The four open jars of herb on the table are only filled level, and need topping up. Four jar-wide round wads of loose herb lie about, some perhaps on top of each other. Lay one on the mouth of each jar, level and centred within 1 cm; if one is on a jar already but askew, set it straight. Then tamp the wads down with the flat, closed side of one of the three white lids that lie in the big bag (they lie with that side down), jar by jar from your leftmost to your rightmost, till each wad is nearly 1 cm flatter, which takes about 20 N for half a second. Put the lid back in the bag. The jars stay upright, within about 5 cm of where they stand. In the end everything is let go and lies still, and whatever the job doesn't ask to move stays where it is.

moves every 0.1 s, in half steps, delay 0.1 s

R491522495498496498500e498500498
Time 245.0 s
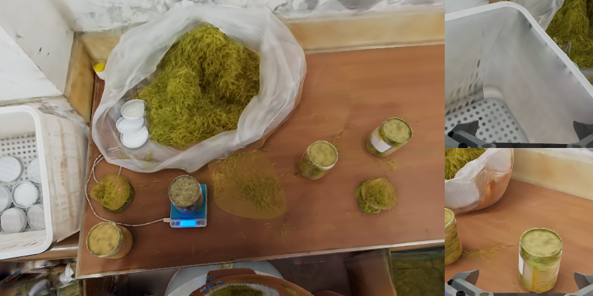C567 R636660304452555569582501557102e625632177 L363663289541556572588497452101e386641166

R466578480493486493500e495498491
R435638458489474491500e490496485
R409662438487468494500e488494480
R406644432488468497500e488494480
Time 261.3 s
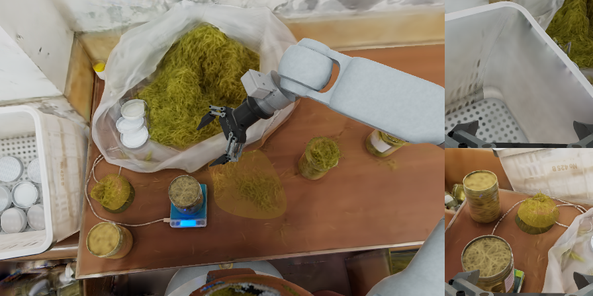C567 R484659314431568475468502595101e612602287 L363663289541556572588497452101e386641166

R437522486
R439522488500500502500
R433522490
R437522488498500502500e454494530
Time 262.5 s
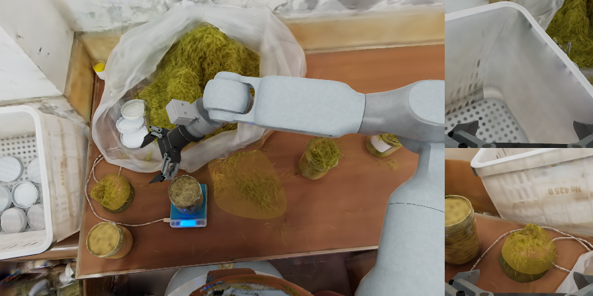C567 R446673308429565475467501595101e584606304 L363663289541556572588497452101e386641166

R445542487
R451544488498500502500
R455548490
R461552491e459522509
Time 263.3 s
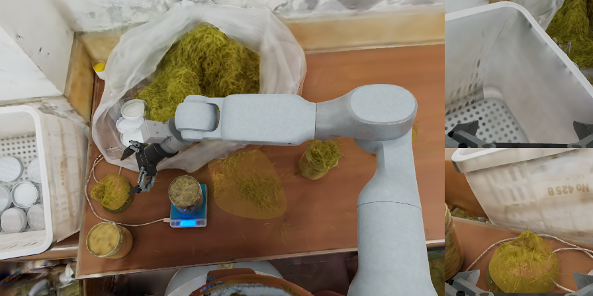C567 R429687304427564474467501595101e569615309 L363663289541556572588497452101e386641166

R486522496
R488516498
R490514499
R492514499
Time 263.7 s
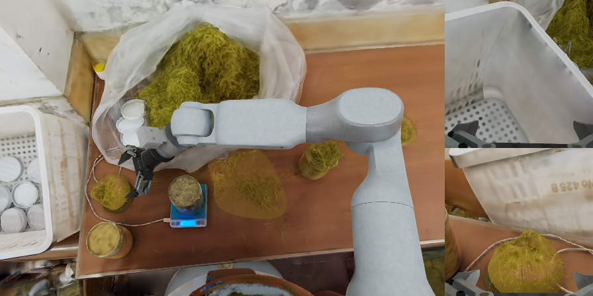C567 R427691303427563474467502594101e566618309 L363663289541556572588497452101e386641166

R492512497
R492512499
R492512499
R496508499
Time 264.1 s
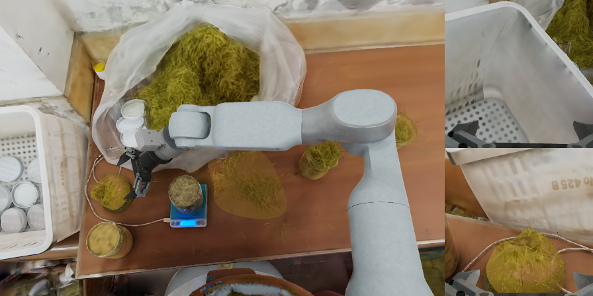C567 R425693303427563474467502594101e564619309 L363663289541556572588497452101e386641166

R498504500
hold
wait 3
R478522495500500502500
R457540489
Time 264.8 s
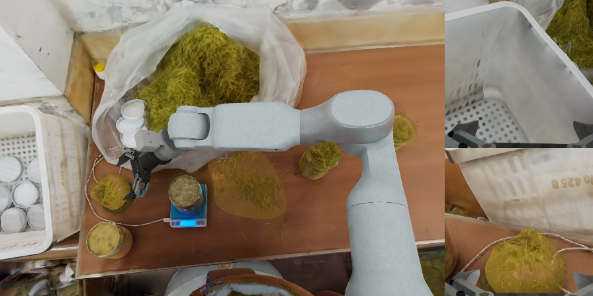C567 R424695303427563474467501595101e562620309 L363663289541556572588497452101e386641166

R448554483
R465534494
R480520497
R484514500
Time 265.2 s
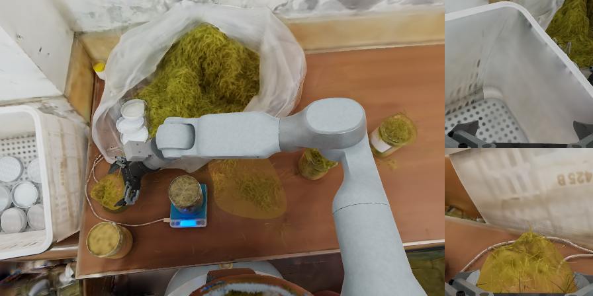C567 R416702300427563473467502594101e554625309 L363663289541556572588497452101e386641166

R487512494
R492510497e488492500
R498504502500502500460e492488501
R500500502500500500460
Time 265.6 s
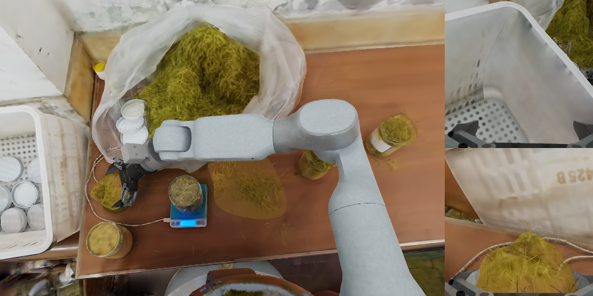C567 R414704300427563474468502595097e552626309 L363663289541556572588497452101e386641166

R500498500500500500460
R500500500500500500460
R500500500500500500460
R502500500500500500460
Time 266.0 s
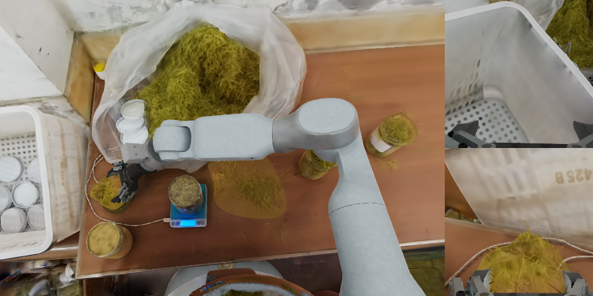C567 R413704300426562474468502595072e552625309 L363663289541556572588497452101e386641166

R500500500500500500460
R503456490500494500490
R506412481500488500490
R506386470502480502490
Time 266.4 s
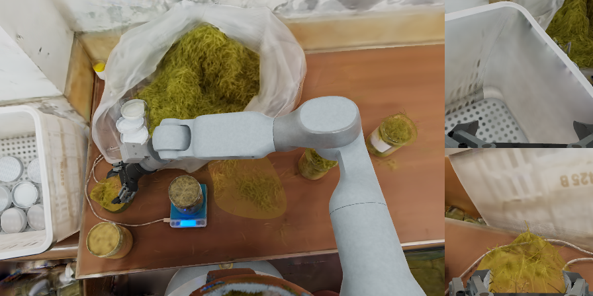C567 R414700298428563471465502594072e552622309 L363663289541556572588497452101e386641166

R509392457502474500490
R512396453502472500490
R510394453502470502490e496454499
R504438472500482502490e498482500
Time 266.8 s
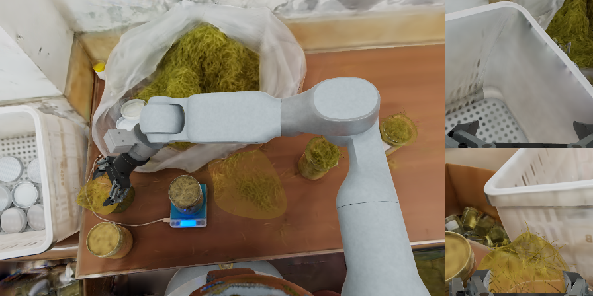C567 R417678290434563459448502586072e553610310 L363663289541556572588497452101e386641166

R497478494
hold
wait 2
R508500471
R513500443
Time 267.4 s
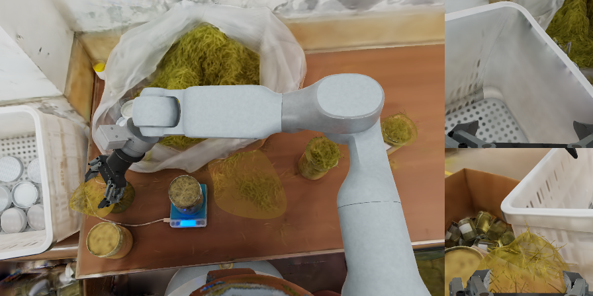C567 R417673287436562456444501583072e553608310 L363663289541556572588497452101e386641166

R517498426
R518498424
R518498424
R518498424
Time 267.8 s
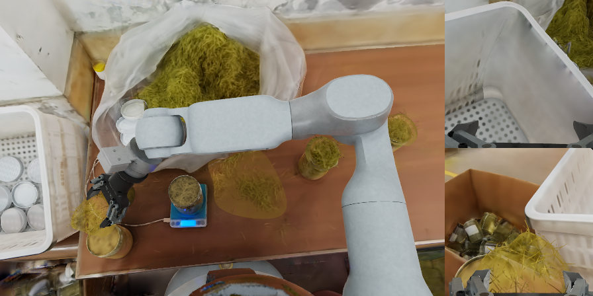C567 R420673275436563456445502583072e556609310 L363663289541556572588497452101e386641166

R514522439
R512550453
R509542473
R504522484
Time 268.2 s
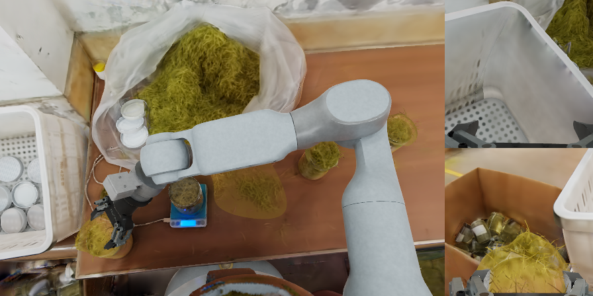C567 R423679264436563456444502583072e557612310 L363663289541556572588497452101e386641166

R498512498
R500510498e496496499
R500506500e496492499
R498500502502500500530
